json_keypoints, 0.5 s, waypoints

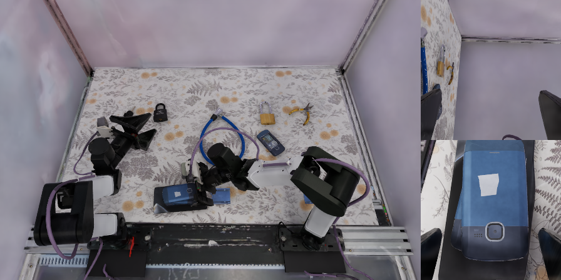R 146 79 61, -16 86 -49, 98 19 2, 85. L 331 217 188, 91 -42 -2, 3 0 100, 84. Camera -176 -5 950, 50 2 -86, 1 -100 -2
{"right": {"points": [164.8, -23.7, 119.8, 94.4, 68.9, 59.8, 196.9, 89.0, 61.5]}, "left": {"points": [222.6, 267.5, 190.6, 332.9, 217.2, 239.7, 330.1, 217.2, 135.6]}}

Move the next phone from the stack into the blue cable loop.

{"right": {"points": [164.0, -24.6, 122.3, 128.3, 74.7, 62.3, 163.8, 81.4, 63.1]}, "left": {"points": [222.5, 267.5, 190.5, 332.8, 217.2, 240.0, 330.0, 217.2, 135.2]}}
